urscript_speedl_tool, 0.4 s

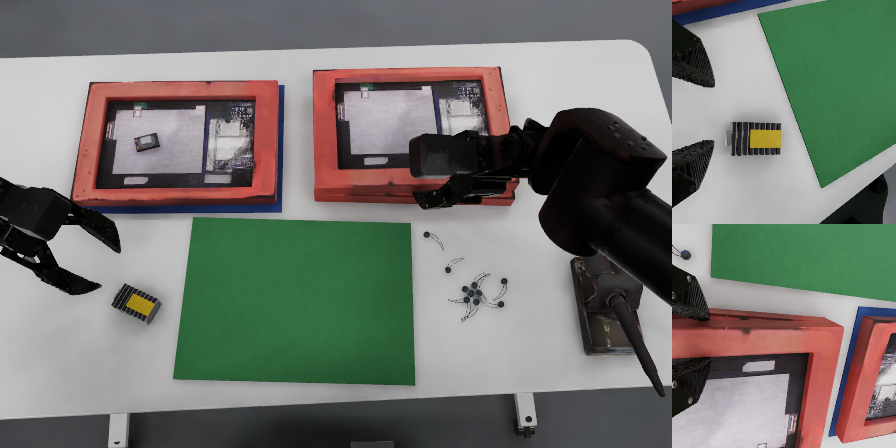R 137 812 419, -42 86 30, -3 -34 94, 35. L -309 814 277, 44 89 -13, -38 5 -92, 51. Camera 859, 2 92 39, 100 -2 0

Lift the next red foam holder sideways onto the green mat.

speedl(in_tool([0.000, 0.002, -0.003, 0.00, -0.01, 0.00]), a=5) # right
rq_move(255) # right
speedl(in_tool([-0.011, 0.043, 0.001, -0.14, 0.03, 0.05]), a=5) # left
rq_move(110) # left
